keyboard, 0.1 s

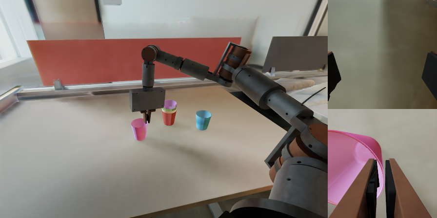R -76 387 595, -7 100 -5, 90 9 42, 6. L -621 949 -70, -31 91 27, 80 9 59, 72. Base. Head -36 29. Camera 476, 0 49 87, 100 0 0

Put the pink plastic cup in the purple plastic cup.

R> d1 r2 x6 L> x1
